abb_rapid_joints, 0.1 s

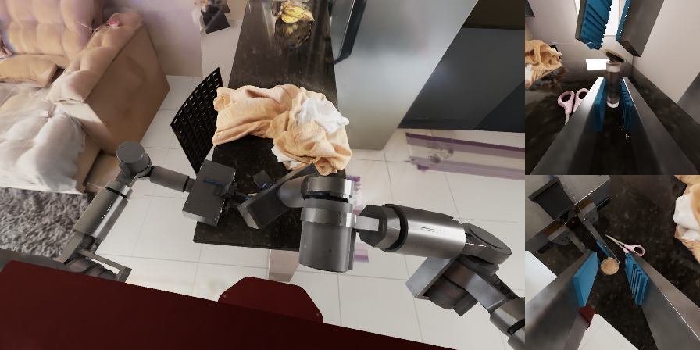R joints 151 -110 13 88 38 -92 -131, 309 64 80, 33 34 -88, 72 -70 0, 31. L joints -96 -91 99 -87 -78 86 87, 309 74 29, -7 -98 -21, -100 7 -1, 15. Torso joints 396. Base. Head 10 59. Camera 60 16 600, 51 9 -85, 18 -98 0
T_ROB_R: MoveAbsJ [151.5,-109.7,12.9,87.9,38.2,-91.9,-131.1], vmax, fine, tool0;
T_ROB_R: g_MoveTo 31.1;
T_ROB_L: MoveAbsJ [-95.6,-90.9,99.0,-87.0,-77.9,85.7,86.7], vmax, fine, tool0;
T_ROB_L: g_MoveTo 14.5;
Set_torso [396.0];
Set_base [0.0,0.0,0.0];
Set_head [10.1,59.1];

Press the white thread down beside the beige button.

T_ROB_R: MoveAbsJ [152.8,-110.3,14.3,88.1,39.2,-93.5,-131.1], vmax, fine, tool0;
T_ROB_R: g_MoveTo 30.2;
T_ROB_L: g_MoveTo 8.8;
